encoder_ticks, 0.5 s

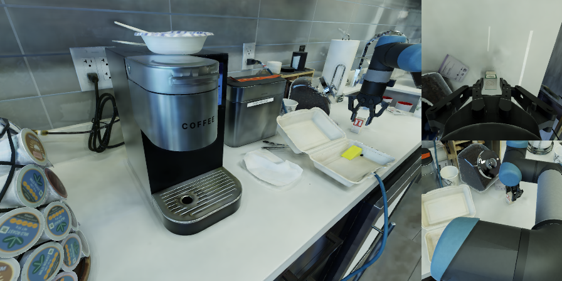R joints -216 -53 72 -108 -90 48, 660 -319 58, -1 0 -100, -100 -10 1, 42. Camera 361 625 377, 72 -50 -48, -56 -83 2
-413,1440,2872,815,1024,2595,42

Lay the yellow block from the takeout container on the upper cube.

-411,1408,2843,872,1024,2598,42
